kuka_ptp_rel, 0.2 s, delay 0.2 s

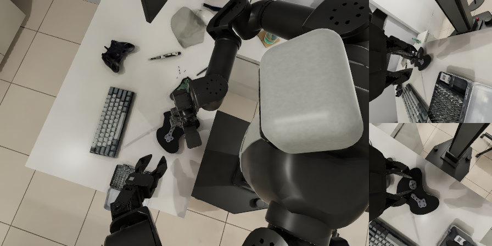R joints -55 -28 93 -121 40 55 89, 296 -19 53, 0 1 -100, 77 63 1, 45. L joints -47 78 -66 -122 -125 -32 37, 330 152 131, 1 -71 -71, 94 24 -24, 42. Camera 222 149 940, 8 -19 -98, -93 -38 0

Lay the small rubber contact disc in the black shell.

R: PTP_REL {A1 4.32, A2 -9.58, A3 -2.64, A4 -6.71, A5 0.53, A6 3.15, A7 -4.81}
R: GRIP(33.4)
L: GRIP(42.4)
